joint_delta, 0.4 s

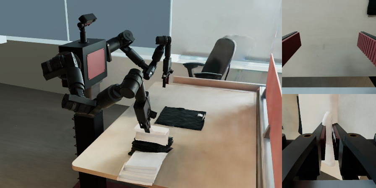R joints -64 39 133 -62 66 132 -3, 543 -497 236, -2 48 -88, 3 -87 -48, 9. L joints 51 72 -96 -112 -49 143 -50, 365 463 131, -3 -2 -100, 2 -100 2, 86. Camera 936 -1677 868, -32 88 -34, 94 34 0

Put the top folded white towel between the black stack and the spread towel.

R523544486450491502550491
